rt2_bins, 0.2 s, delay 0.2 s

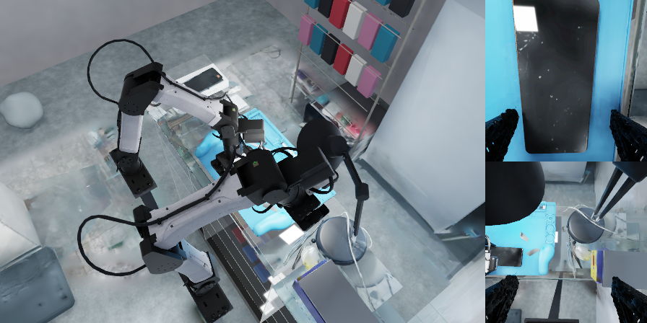R 274 -277 305, 49 0 -87, -1 -100 0, 94. L 275 1 29, -4 -22 -97, -100 3 4, 94. Camera -39 -493 1038, 30 44 -85, 83 -56 0

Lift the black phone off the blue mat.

0 128 128 128 128 128 128 0 128 128 125 128 129 128 0
